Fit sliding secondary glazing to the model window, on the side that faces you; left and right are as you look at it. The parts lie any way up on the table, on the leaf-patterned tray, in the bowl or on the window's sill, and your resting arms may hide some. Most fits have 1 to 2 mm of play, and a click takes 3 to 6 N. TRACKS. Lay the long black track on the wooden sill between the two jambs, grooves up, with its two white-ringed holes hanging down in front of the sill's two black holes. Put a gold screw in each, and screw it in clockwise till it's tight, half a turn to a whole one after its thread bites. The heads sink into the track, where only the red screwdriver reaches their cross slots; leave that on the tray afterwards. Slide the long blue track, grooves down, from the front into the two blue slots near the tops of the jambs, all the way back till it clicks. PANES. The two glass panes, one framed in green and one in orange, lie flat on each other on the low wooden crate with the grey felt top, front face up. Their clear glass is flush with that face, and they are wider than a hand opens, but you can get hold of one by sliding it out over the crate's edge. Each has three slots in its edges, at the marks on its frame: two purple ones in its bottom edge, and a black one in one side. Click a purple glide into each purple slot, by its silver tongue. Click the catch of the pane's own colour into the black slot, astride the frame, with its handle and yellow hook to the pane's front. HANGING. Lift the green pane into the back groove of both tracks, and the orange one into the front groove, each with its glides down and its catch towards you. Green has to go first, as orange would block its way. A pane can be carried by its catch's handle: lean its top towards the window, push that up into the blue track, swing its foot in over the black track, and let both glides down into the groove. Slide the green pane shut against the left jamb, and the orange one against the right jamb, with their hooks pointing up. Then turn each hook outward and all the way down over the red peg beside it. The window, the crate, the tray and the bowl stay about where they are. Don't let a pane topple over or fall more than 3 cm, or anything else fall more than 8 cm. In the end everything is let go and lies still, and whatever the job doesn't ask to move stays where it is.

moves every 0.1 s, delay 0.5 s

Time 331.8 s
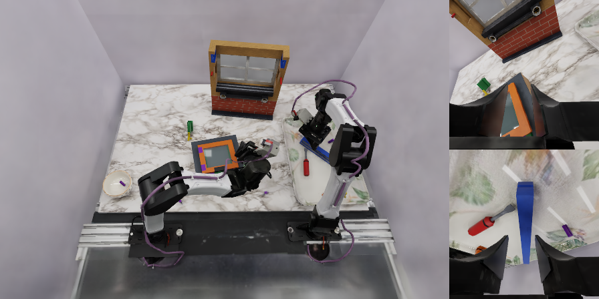C560 R603725384497600498569504572044 L523696370511514598587547483039

L444508492486497499500
L444508492485497499500
L445509491485498499500
L445510491484498499500
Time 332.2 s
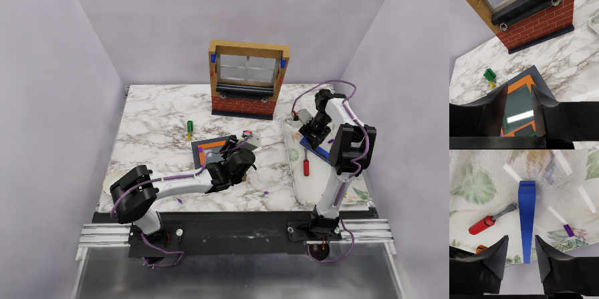C560 R603725383496600497569505572044 L508692370509523597591538482039

L446512489484499499500
L447512489484499499500
L449512488484499499500
L450511487484500498500
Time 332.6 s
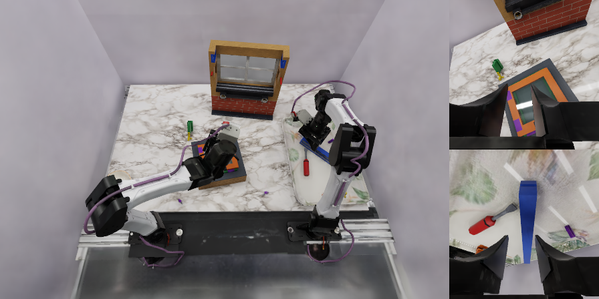C560 R603725383496600496569505573044 L494688370508531595594529483039

L452510487484500498500
L454505488484501496500
L457501489485501496500
L459497489486502496500
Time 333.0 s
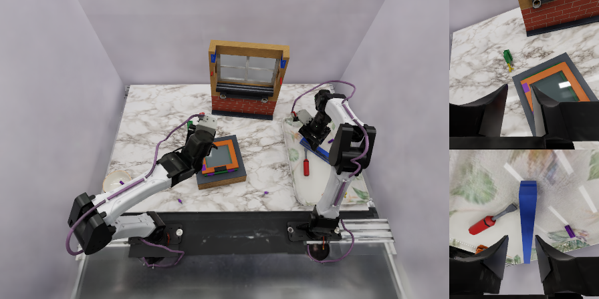C560 R603725383496600496569505573044 L478685370506540592596521484039

L463497488487504496500
L475500488489505498500
L481500488491506498500
L486501489492507498500
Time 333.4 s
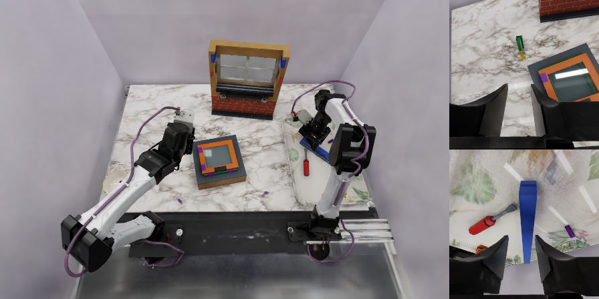C560 R603725383496600496569505573044 L461685369503551586598514488039

L484500491492506498500
L483498493494504499500
L489500493494505500500
L493502493494505500500
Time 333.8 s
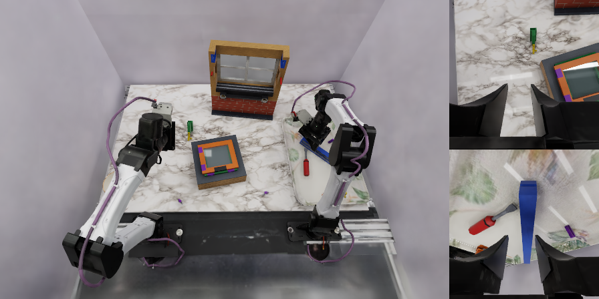C560 R603725383496600496569505573044 L448683368503558581599507492039

L493503494495504500500
L492502495495503500500
L492501495496503500500
L492501496496503500500
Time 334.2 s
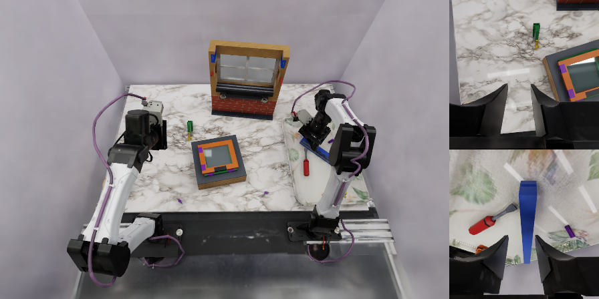C560 R603725383496600496569505573044 L443681367505562578600503491039

L495502496497503501500
L498502496497504501500
L500503496498504501500
L500502496498503501500
